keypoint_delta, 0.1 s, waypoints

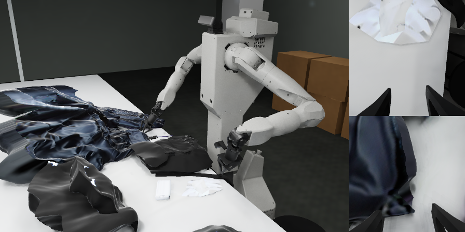R -234 907 2161, -61 75 -23, -36 0 93, 55. L 240 760 1334, -17 94 29, 86 0 51, 42. Camera 927, 0 34 94, 100 0 0

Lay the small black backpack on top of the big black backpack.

R497508499503501495500502504 L500501500504499503496500499
